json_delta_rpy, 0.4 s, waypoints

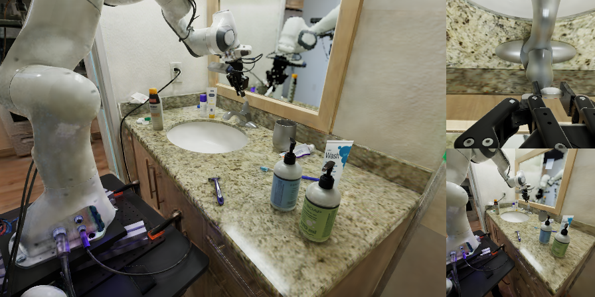R 759 98 158, 31 -7 -95, 22 98 0, 28. Camera -95 -575 400, 66 61 -44, 68 -73 1

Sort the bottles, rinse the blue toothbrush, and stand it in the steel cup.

{"arm": {"position": {"x": 2.8, "y": -1.9, "z": 4.0}, "rotation": {"roll": -0.3, "pitch": -1.2, "yaw": 0.0}, "grip": 0.59}}
